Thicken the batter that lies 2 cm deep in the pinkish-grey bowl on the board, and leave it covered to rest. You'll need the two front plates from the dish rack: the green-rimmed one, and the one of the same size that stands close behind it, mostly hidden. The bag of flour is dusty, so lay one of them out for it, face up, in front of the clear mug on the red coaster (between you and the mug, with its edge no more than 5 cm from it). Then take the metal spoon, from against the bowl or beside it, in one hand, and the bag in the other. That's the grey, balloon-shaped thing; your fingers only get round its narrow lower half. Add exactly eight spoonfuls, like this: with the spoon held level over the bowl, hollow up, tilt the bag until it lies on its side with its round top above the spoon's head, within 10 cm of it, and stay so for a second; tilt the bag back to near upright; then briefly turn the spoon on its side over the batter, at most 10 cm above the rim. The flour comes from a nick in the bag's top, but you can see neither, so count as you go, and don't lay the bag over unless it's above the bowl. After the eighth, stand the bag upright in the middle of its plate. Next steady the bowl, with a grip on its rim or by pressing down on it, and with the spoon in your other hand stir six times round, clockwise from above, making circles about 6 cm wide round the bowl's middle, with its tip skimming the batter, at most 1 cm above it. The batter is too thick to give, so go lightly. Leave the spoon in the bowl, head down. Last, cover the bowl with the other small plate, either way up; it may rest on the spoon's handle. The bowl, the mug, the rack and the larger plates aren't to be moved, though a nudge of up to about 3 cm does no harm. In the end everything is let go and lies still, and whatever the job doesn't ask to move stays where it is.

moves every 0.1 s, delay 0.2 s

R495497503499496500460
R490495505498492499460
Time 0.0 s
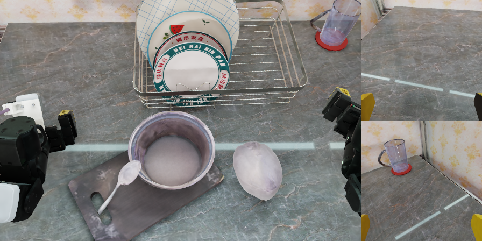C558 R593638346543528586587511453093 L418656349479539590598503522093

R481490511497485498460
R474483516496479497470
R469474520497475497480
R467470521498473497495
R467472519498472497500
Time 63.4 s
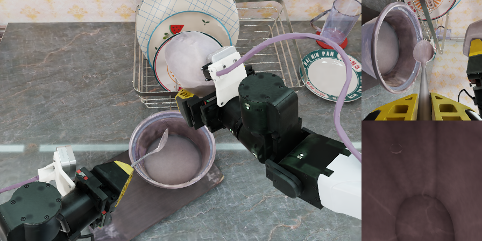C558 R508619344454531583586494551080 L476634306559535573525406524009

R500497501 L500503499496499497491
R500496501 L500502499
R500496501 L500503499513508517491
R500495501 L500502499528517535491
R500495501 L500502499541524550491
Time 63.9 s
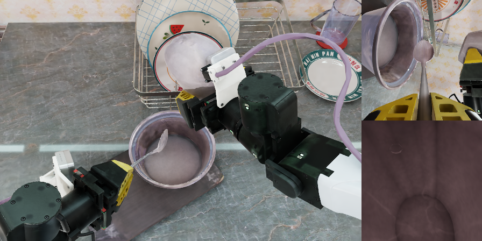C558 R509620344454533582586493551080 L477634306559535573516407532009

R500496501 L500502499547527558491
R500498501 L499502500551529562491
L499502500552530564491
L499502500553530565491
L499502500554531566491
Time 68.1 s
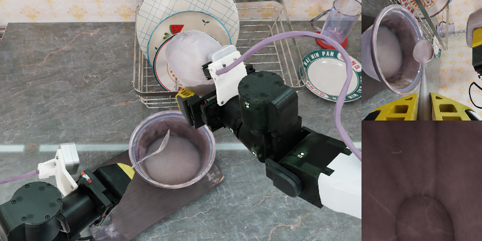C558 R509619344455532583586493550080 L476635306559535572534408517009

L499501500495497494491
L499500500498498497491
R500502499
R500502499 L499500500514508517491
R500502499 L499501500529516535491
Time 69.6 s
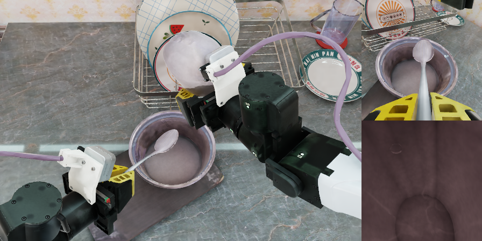C558 R509619344454531583584483552080 L475633308560536571579485441009

R500501500535477433490 L500500500505502506491
R500501500537477431490 L499499501504501504491
R500501500537476430490 L499499501503501502491
R501502500537476430490
R501502500526483450490
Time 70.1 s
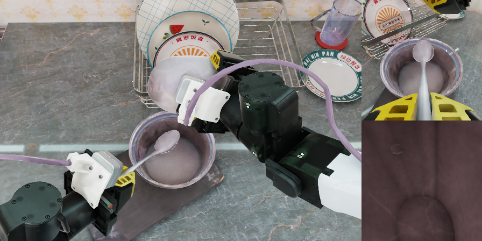C558 R510619345455531584528416547080 L475633308560536571577499436009

R500502499516490469490
R500501499507495485490
R500501500503498493490
hold
hold
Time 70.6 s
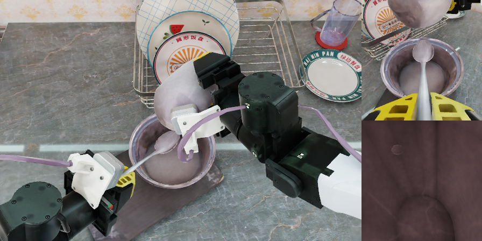C558 R510619345455531584474406522080 L475632308560536571576501435009

hold
hold
hold
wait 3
R500501500488507520490
R500501500478514540490
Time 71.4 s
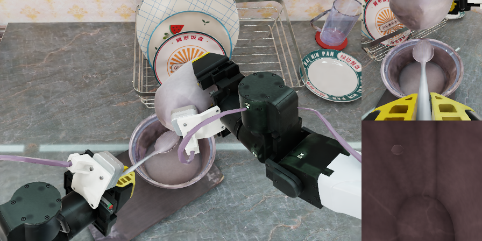C558 R511619345455531584472406520080 L475632308560536571576501435009

R500501500469519556490
R500501500465522564490
R500501500463523568490
R500501500462524569490
R500500500461524570490
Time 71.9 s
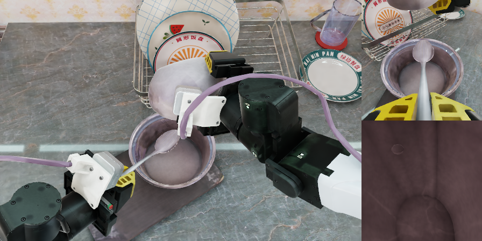C558 R510620345455532583525415546080 L476632308561535571576500435009

R499500499461524571490
R499500499472518551490 L500500500485492483491
R500500500482511532490 L500500500471483466491
R500500500491505516490 L500500500460477452491
R500500500496502507490 L501500500454474445491
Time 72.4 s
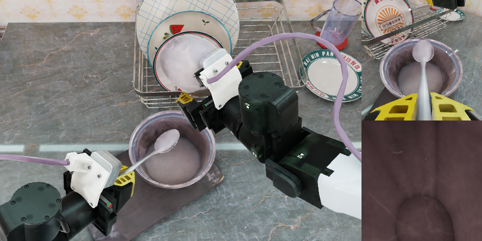C558 R509619344454531583583481553080 L475633308560535571578491439009

R500500500498501503490 L501500499451473441491
L501500499450472440491
L501500499449471439491
L501500500448471438491
L501501500463479455491
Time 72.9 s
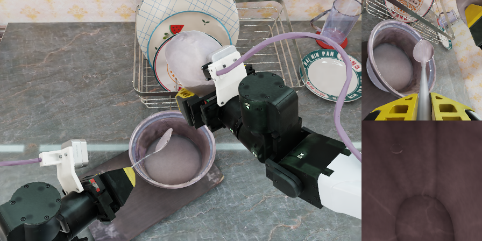C558 R509619344454531583586493550080 L476634307560535572559420489009

L501501499477487473491
L501501499488494487491
L500501499494497494491
L500501500497499498491
hold
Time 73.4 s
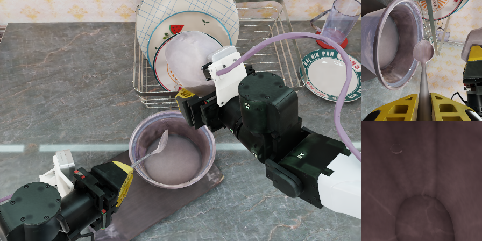C558 R509619344454532583586493550080 L477635306559535573517406531009

L500501499514508518491
L500501499528517536491
L500501499541524551491
L500501500547527558491
L500501499550529562491
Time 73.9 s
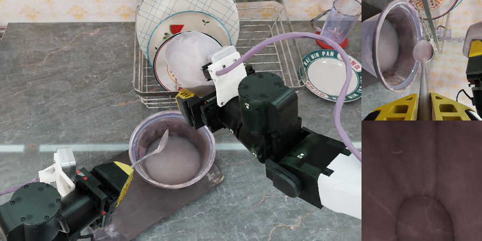C558 R509619344454532583586493550080 L476635306559535573531407519009

L500501500552530564491
L500501500553530566491
L500501500553531566491
R499499500511493481490 L500501500539523549491
R500499500521486461490 L500500500525514531491
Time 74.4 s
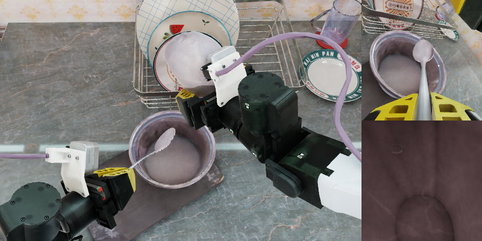C558 R509619344454532583586492550080 L475633308560535572578457455009

R500499500530481445490 L501501499513508518491
R499499500534478437490 L500500500508505510491
R499498500536477434490 L500500500505503507491
R499498500537476432490 L500500500503502505491
R499499500538476431490 L501500499502501503491
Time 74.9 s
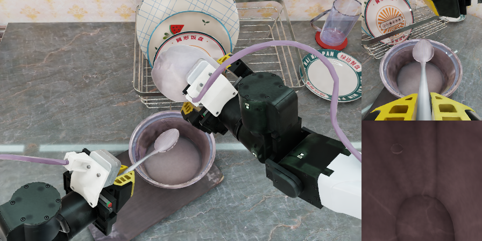C558 R509620344455532583558440555080 L475632308560535572577496437009

R499499500538476431490
R499499500527482450490
R499499500517489470490
R499499500508495486490
R499499500504498494490
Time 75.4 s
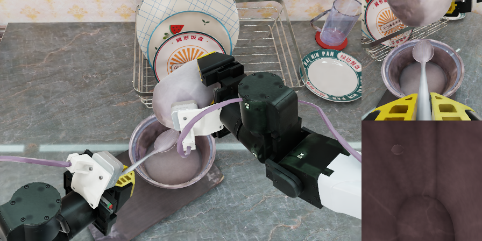C558 R510620345455532584482405527080 L475632308560535572577500436009

hold
hold
hold
hold
hold
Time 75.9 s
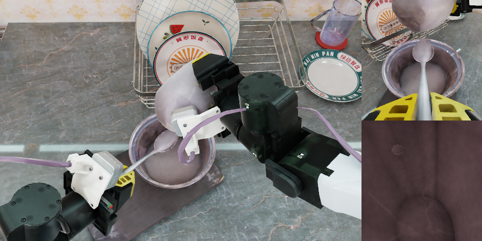C558 R511620345456532584472406521080 L475632308560535572577501436009

hold
R500499500489507521490
R500499500478514541490
R500499500470519556490
R499499500465522565490
R499499500463524569490
R499499500462524571490
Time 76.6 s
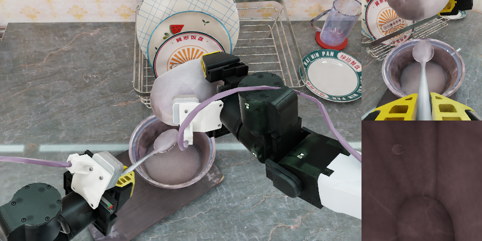C558 R510620345455532583507408539080 L475632308560535572577501436009

R499499500462525572490
R500499500461525572490
R499498500472518553490 L500499500486492483491
R499499500483511533490 L500499500471484465491
R499498500491506517490 L500499500460478452491
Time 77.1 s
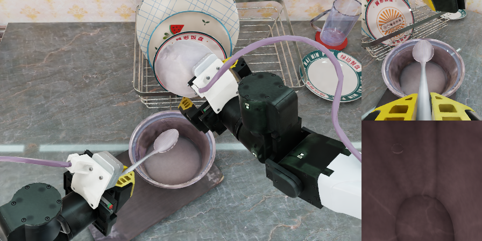C558 R509620344454532583578469555080 L475632308560535572577498437009

R499499500496503509490 L500500500454474444491
R500499500498501505490 L500500500451473441491
L500500500450472439491
L500501500449472438491
L501501500449471438491
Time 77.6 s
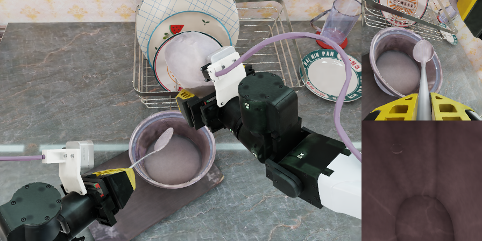C558 R509619344454532583586492550080 L475634307559535573570432476009

L501501500463479455491
L500501500477488472491
L500500500489494486491
L500500500494497493491
L501501500497499496491
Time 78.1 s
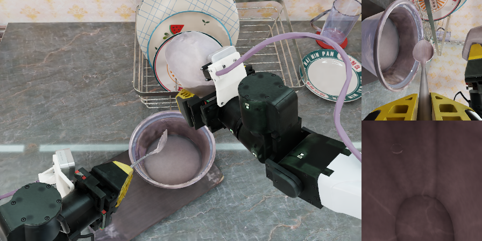C558 R509619344454532583586493550080 L477635306558535573520406529009

hold
L500500500514509517491
L500500499529518535491
L500500500541524550491
L500501500547528558491
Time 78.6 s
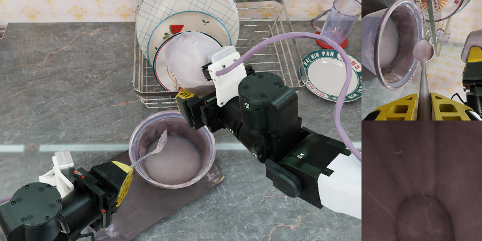C558 R508619344454532583586493551080 L476635306558535573522406528009

L500501500550530562491
L501501500552531563491
L501500500553531564491
L501500500553531565491
R500500500510493480490 L501500500539523547491
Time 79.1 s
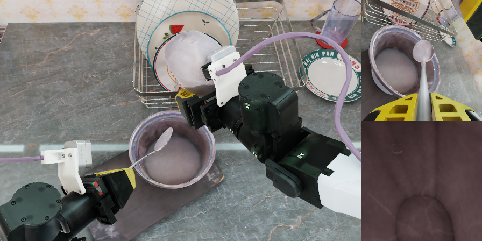C558 R508619344454531583586493551080 L475634307559535572574442467009

R500500500521487460490 L500499500525515530491
R500500500530481445490 L500499500514508516491
R500500500534479437490 L501499499508505509491
R500500500536477433490 L501500500505504506491
R500500500537477431490 L500500500503502504491
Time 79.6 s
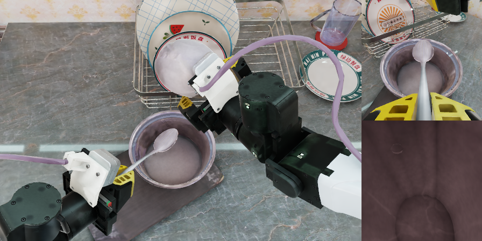C558 R509619344454532583570455556080 L475632308560535572578494438009

R500500500537477431490 L501500500502502503491
R500501500537476431490
R500501500527483450490
R500501500516490469490
R500501499507495485490
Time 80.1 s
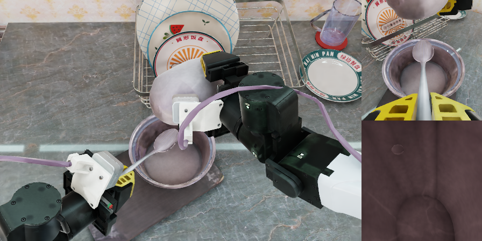C558 R510619345455532583493406532080 L475632308560536572577501436009

R500501500503498493490
hold
hold
hold
hold
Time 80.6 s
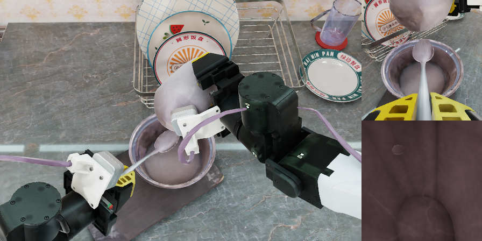C558 R510619345455532584472406521080 L476632308560535571576501435009

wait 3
R500501499488507520490
R500501499478514540490
R500501499469519556490
R500501499465522564490
R500501499463523568490
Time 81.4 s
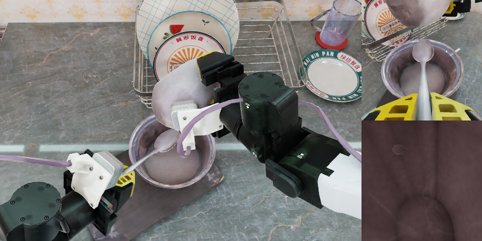C558 R510619345455532583493406532080 L476632308560535572576501435009

R500501499462524570490
R500501499461524571490
R500500500461525571490
R500500500471518552490 L500500500486492482491
R500500500482511532490 L500500500471483465491
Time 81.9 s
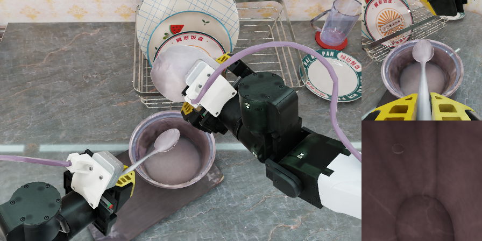C558 R509619344454531583568453556080 L475632308560535572576501435009

R500500500491506516490 L500501500460477451491
R500500500495503508490 L500501500454474444491
R500500500498501503490 L500500499452472441491
L500501499450471440491
L500502499449471439491
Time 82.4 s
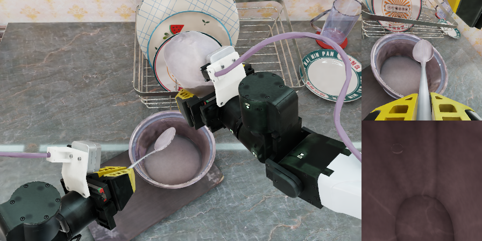C558 R508619344454531583586492551080 L475633307560535572576446463009

L500502500449471438491
L500502499463479456491
L500502499477487473491
L500503499488494487491
L500503499494497494491
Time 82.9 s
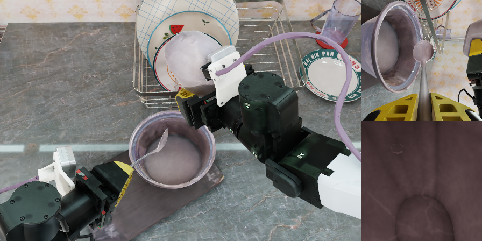C558 R508619344454531583586493551080 L476634306559535573524406525009

L500503499497499498491
L500503499
L500503499514508518491
L500502500529516535491
L500502500541523550491
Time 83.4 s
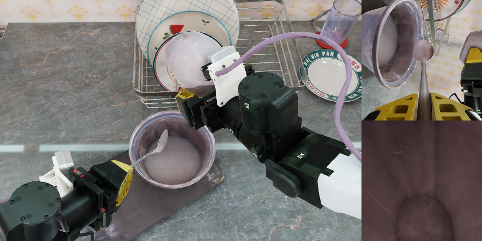C558 R508619344454532583586493551080 L477634306559535573516407532009

L499502500548527558491
L499502500551529562491
L499501500553530564491
L500502500553530565491
L500502500554531565491
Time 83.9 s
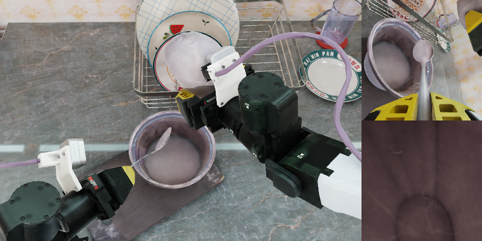C558 R508619344454532583586492551080 L476634307560535572566427480009

R500499500510493481490 L500501500540522548491
R500499500521487462490 L499501500526514531491
R500499500530481446490 L500501500514508517491
R500499500534478438490 L499501501508504510491
R500499500536477434490 L500502500505502506491
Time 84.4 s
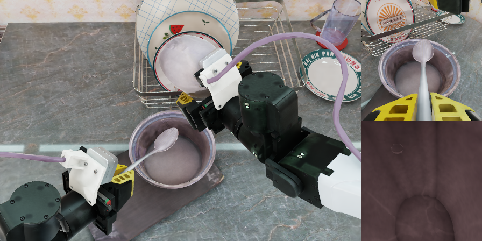C558 R509619344454532583578470555080 L475632308560535572578491439009

R500499500537476432490 L500501500504502504491
R500499500538476431490 L499501500502501503491
R500500500538476431490
R500500500527483450490
R500500500517490470490
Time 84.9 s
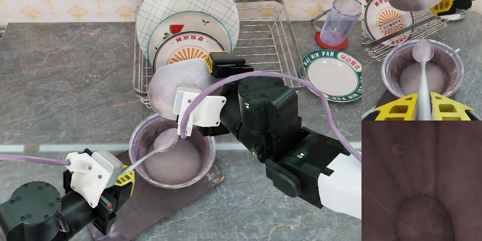C558 R510620345455532583509409540080 L475632308560535572577500436009

R500500500508495486490
R499500500504498494490
hold
hold
hold
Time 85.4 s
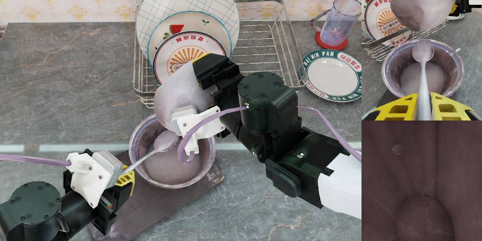C558 R510620345455532583473406522080 L475632308560535572576500435009

hold
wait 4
R501500500489507521490
R501500500478514540490
R500500500470519556490
R499500500466522564490
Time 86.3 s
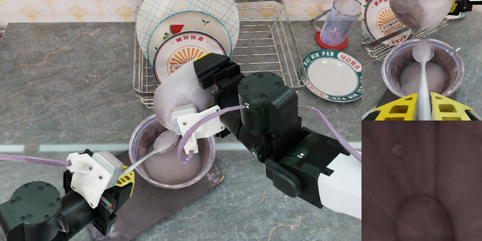C558 R510620345455532583481405526080 L475632308560536571576501435009

R500500500463523568490
R500500500462524570490
R500500500462524571490
R499500500462524571490
R499500500472518551490 L500500500486491483491
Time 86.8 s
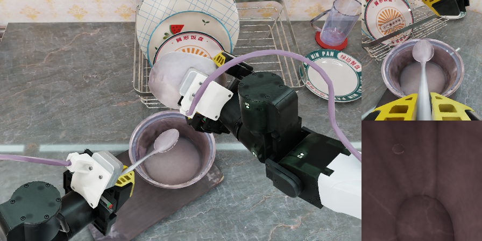C558 R509620344454532583556438555079 L475632308560536571576500436009

R500500500483511532490 L500500500472483465491
R500500500491505516490 L500500501460477452491
R500500500496503508490 L500500501454473445491
R500499500498501503490 L500500500452472441491
L501499500450471439491
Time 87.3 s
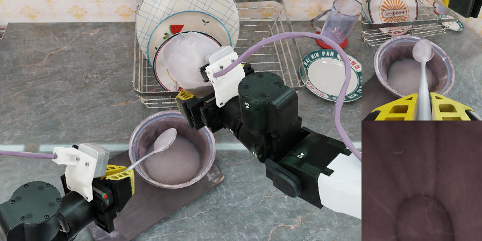C558 R508619344454532583585490551079 L475633308560535572579462453009

L500499500450471438491
L500500500449471438491
L501500500463479455491
L501501500477487472491
L500501500489493486491
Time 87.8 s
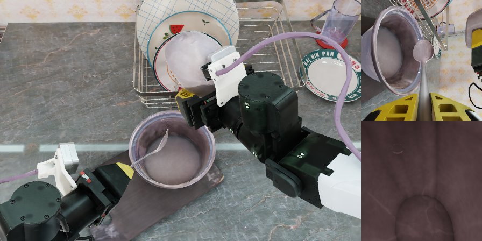C558 R508619344454532583586493551079 L476635306559535573535408517009

L500499500495497493491
L500500500498499497491
hold
L501500500514508517491
R500502499 L500500500529517534491
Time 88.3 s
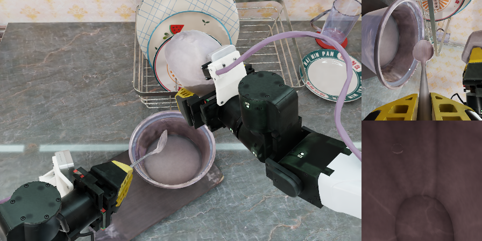C558 R508618344454531583586493551079 L477635306559536573515407533009

R500502499 L500500500541524549491
R500502499 L500499500548528557491
L500500500551529561491
L500500500553530563491
L500500500554531564491
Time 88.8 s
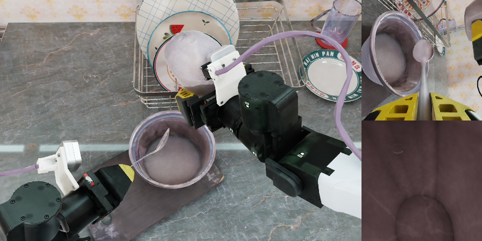C558 R508619344454532583586492551079 L476634307559535572556417494009

L500500500554531565491
R500500500511493481490 L500500500540523548491
R500500500521486461490 L500500500526514531491
R500500500530481446490 L500500501514508517491
R500500500534478438490 L500500500508504509491
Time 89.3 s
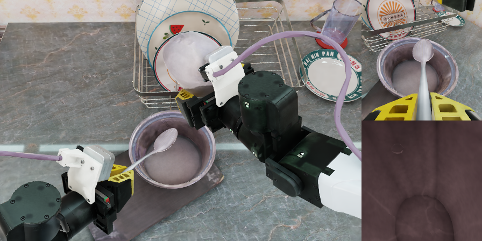C558 R508619344454532583583483553079 L475633308560536572579485441009

R500500500536477434490 L500500500505503506491
R500501500537476432490 L500500500504502504491
R500501500538476431490 L500500500502501503491
R500501499538476431490
R500501499527482450490
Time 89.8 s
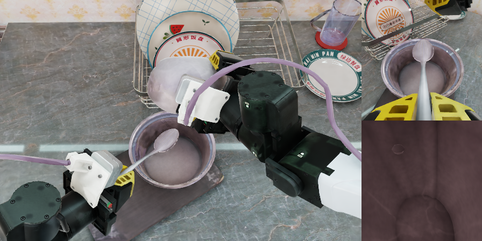C558 R510620345455532583527416547080 L475632308560536571577499436009

R500501500517489470490
R500501500508495486490
R500501499504498494490
hold
hold
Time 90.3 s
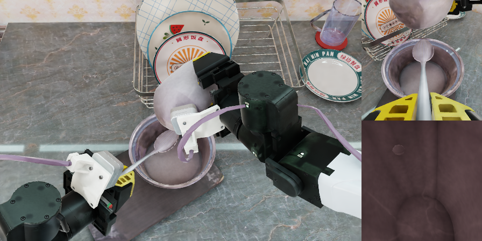C558 R510619345455532583474406522079 L475632308560536571576500435009

hold
hold
hold
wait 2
R501501500489507521490
R501502500478514540490
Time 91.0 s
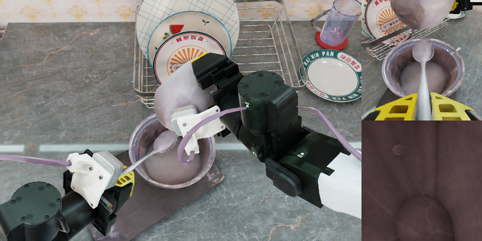C558 R510619345455532583472406521079 L475632308560536572577501436009

R501502500469519556490
R500502499465522564490
R500502499463523568490
R500502499462524570490
R500502499461524571490
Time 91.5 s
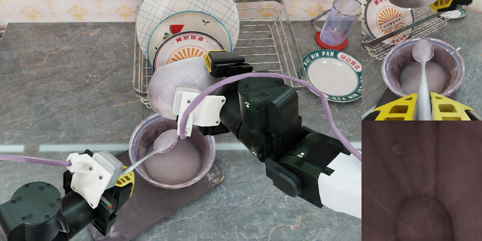C558 R510619345454532583525415546079 L475632308560536572577500436009

R500502499461525571490
R500502499472518552490 L501499501486492482491
R500502499482511532490 L501499501472484465491
R501502500491506516490 L501499501461477451491
R501502500495503508490 L500498500455473444491
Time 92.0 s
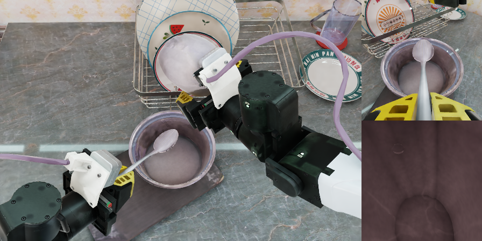C558 R508619344454531583582481553079 L475633308560536572579491439009

R500502500498501503490 L500498501452472440491
L500498501451471438491
L500499501450471438491
L501499500450471437491
R500502500 L501500500463479454491
